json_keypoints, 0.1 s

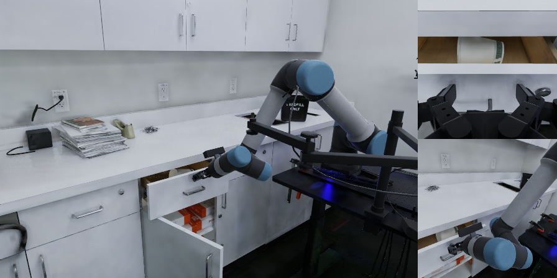R 334 591 -74, 81 -4 -59, -5 -100 0, 85. Camera -559 1314 457, 73 -62 -30, -64 -76 1
{"arm": {"points": [237.2, 595.7, -3.6, 336.7, 643.4, -74.0, 331.7, 538.9, -74.1]}}

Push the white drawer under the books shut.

{"arm": {"points": [254.7, 595.7, -8.5, 354.1, 643.1, -79.2, 349.0, 538.5, -78.9]}}
